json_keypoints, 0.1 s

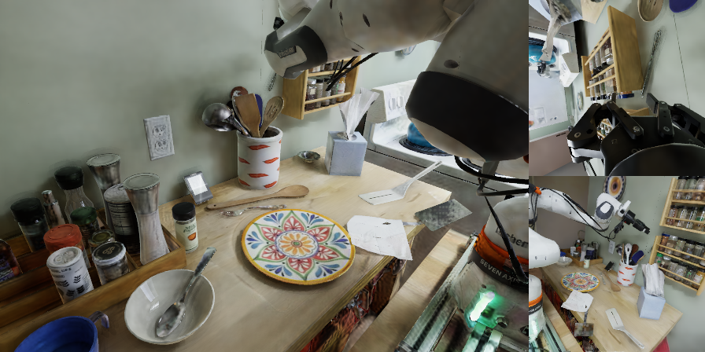R 618 -94 435, 55 -74 -38, 83 54 14, 63. Camera 24 616 467, 64 -62 -46, -69 -73 3
{"arm": {"points": [552.5, -4.3, 480.8, 583.7, -115.9, 429.0, 652.5, -71.5, 440.6]}}

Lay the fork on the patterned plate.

{"arm": {"points": [537.4, 31.8, 458.1, 557.1, -69.5, 386.3, 624.1, -39.5, 401.6]}}
